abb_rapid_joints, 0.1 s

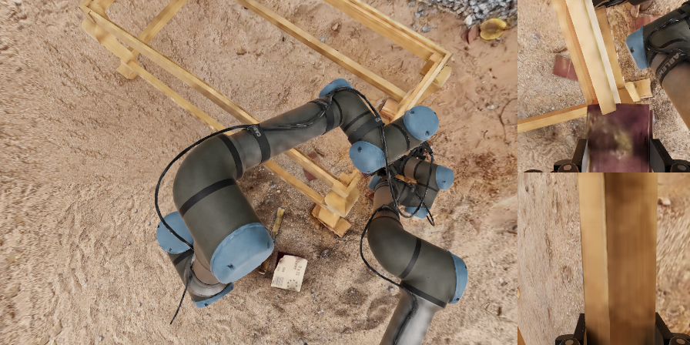R joints -66 -169 -58 -26 139 17, 737 120 122, -10 76 -64, 18 -62 -77, 53. L joints -98 -105 -93 -77 94 -5, 538 76 480, -6 7 -100, -7 -100 -6, 56. Camera 69 14 1554, 19 22 -96, 76 -65 0
T_ROB_R: MoveAbsJ [-66.5,-168.7,-58.5,-26.1,138.8,17.1], vmax, fine, tool0;
T_ROB_R: g_MoveTo 53.3;
T_ROB_L: MoveAbsJ [-98.1,-105.5,-92.8,-77.4,94.1,-4.7], vmax, fine, tool0;
T_ROB_L: g_MoveTo 55.9;

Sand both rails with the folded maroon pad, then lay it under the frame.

T_ROB_R: g_MoveTo 12.5;
T_ROB_L: MoveAbsJ [-97.4,-108.3,-88.9,-80.1,94.0,-4.2], vmax, fine, tool0;
T_ROB_L: g_MoveTo 15.2;
